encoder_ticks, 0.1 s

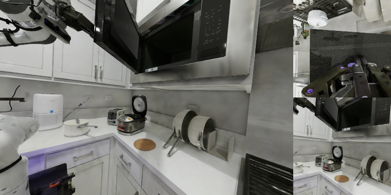R joints -20 -64 -1 -125 -17 124 15, 278 -180 654, 73 -52 -45, 59 81 3, 0. Camera 138 -618 424, 69 72 -3, 72 -69 7
1820,1321,2031,624,1851,3457,2223,0

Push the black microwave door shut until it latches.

1837,1387,1989,652,1846,3502,2177,0
